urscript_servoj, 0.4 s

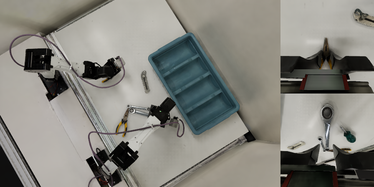R joints 16 120 97 -66 3 62, 367 -180 63, 2 -5 -100, -73 -68 2, 50. L joints -33 94 41 1 -24 -26, 327 160 19, 69 4 -72, 3 -100 -2, 34. Camera 294 -176 1340, 6 10 -99, 85 -52 0
servoj([0.2761, 2.0932, 1.6846, -1.1581, 0.0552, 1.0875]) # right
rq_move(106) # right
servoj([-0.5774, 1.6486, 0.7145, 0.0168, -0.4185, -0.4576]) # left
rq_move(152) # left

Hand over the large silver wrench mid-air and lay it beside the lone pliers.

servoj([0.2565, 2.1269, 1.6064, -1.0466, 0.0552, 1.0686]) # right
rq_move(107) # right
servoj([-0.5782, 1.6413, 0.7140, 0.0253, -0.4161, -0.4568]) # left
rq_move(255) # left
